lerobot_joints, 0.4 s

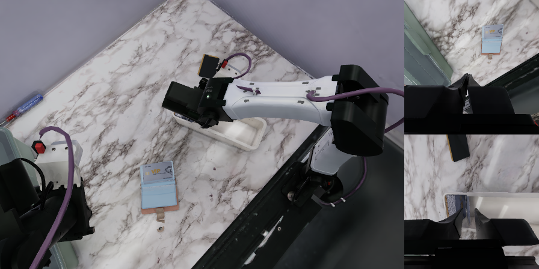R joints 25 101 70 -46 37 96, 363 -217 75, 41 -47 -78, -91 -32 -28, 29. L joints -25 98 108 -76 6 14, 320 152 243, 32 -26 -91, -64 -77 -1, 0. Camera 149 3 752, 21 -22 -95, -72 -69 0
{"right_j1.pos": 25.0, "right_j2.pos": 100.9, "right_j3.pos": 70.1, "right_j4.pos": -46.1, "right_j5.pos": 37.4, "right_j6.pos": 96.4, "right_grip.pos": 32, "left_j1.pos": -24.8, "left_j2.pos": 97.6, "left_j3.pos": 108.2, "left_j4.pos": -75.8, "left_j5.pos": 6.4, "left_j6.pos": 13.9, "left_grip.pos": 0}

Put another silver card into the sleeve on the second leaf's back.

{"right_j1.pos": 25.3, "right_j2.pos": 101.7, "right_j3.pos": 67.3, "right_j4.pos": -42.2, "right_j5.pos": 37.0, "right_j6.pos": 96.6, "right_grip.pos": 33, "left_j1.pos": -24.7, "left_j2.pos": 97.6, "left_j3.pos": 108.2, "left_j4.pos": -75.8, "left_j5.pos": 6.4, "left_j6.pos": 13.9, "left_grip.pos": 0}
